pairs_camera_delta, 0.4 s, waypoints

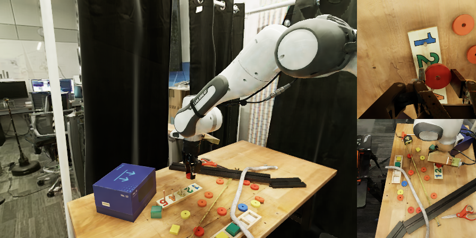R 54 241 859, 0 97 26, 43 23 -87, 36. Camera 537, -2 -97 -24

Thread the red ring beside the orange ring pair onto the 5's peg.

position x=-92 y=+19 z=-74 rotation rx=-0.6 ry=+24.2 rz=+5.2 grip=-10
